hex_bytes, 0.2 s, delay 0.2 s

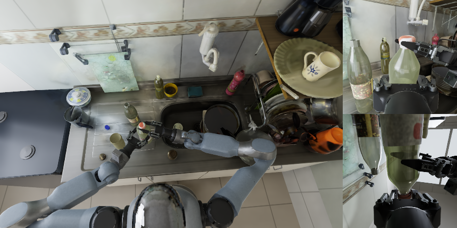R -166 850 337, -93 -32 17, -18 0 -98, 35. L -155 943 349, 50 25 83, 86 1 -51, 74. Camera 1266, -1 90 43, 100 1 0

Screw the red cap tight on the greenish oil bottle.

7F481B8097DD7FF8164447F27D88008127F87FC731
